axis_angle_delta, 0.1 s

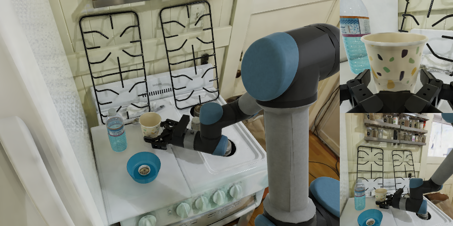R 570 237 82, 81 56 -15, 57 -82 -1, 85. Camera -51 533 815, 62 -39 -68, -53 -85 0

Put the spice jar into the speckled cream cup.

position: -2.1 -1.5 2.9; rotation: 0.56 -0.70 -0.44 0.1; gripper: 8.5
